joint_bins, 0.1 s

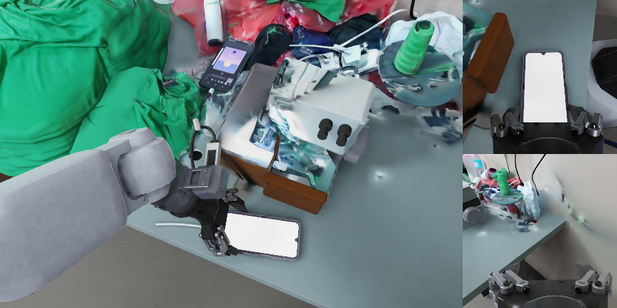R joints -131 50 109 122 51 -35 -54, 302 -451 252, 76 30 -58, 38 -93 1, 90. L joints 140 24 -74 -96 -37 -1 46, 386 238 10, -5 -50 -86, -99 10 0, 80. Camera 181 249 731, 46 2 -89, 5 -100 0

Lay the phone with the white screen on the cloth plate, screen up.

128 128 128 128 128 128 128 255 128 128 128 128 128 128 128 180
